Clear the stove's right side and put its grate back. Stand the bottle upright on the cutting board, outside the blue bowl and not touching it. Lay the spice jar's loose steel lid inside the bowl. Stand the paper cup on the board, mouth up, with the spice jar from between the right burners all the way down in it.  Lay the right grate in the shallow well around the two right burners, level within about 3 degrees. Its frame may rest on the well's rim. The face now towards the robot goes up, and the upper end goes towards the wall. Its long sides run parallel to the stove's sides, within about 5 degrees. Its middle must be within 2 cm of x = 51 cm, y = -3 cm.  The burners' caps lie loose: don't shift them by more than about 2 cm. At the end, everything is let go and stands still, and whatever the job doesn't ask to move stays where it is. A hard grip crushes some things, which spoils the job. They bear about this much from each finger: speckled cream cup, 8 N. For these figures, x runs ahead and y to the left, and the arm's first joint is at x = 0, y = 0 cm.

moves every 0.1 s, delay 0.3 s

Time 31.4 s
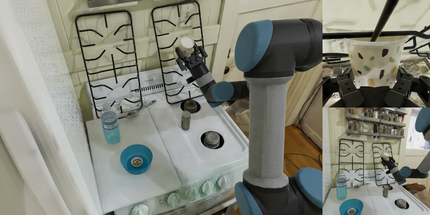C544 R524630489449435557417521449069

hold
R501492496
R502483492
R503475488
R503475487
R505468480
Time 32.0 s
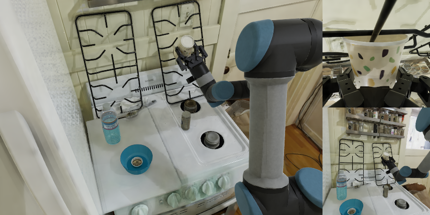C544 R525627488449435557417520449069

R508462475
R509461473
R508466476
R505480486489485513500
R503491494477470526500
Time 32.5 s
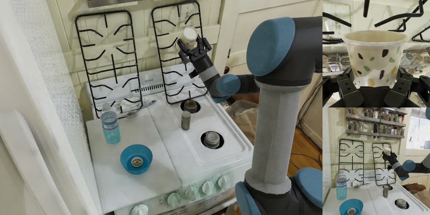C544 R527613479449435557417520449069

R501500500468459536500
R501499500468459536500
R501499500468460535500
R501500500468459535500
R501500500468459535500
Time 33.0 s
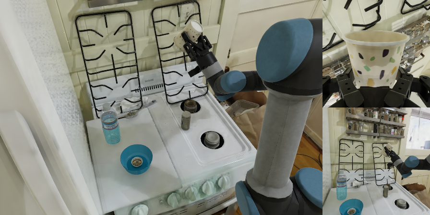C544 R528608476449435557447472420069

R501499500468459536500
R501499500467459536500
R502500500468459535500
R501499500480474522500
R501499500492490509500
